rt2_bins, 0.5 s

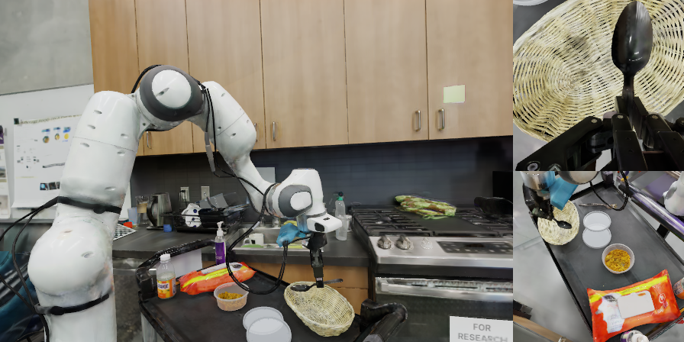R 519 -259 101, 4 -8 -100, 91 42 0, 12. Camera -175 -549 467, 81 59 -3, 59 -81 -4

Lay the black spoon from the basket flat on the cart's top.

0 140 182 129 146 135 108 255
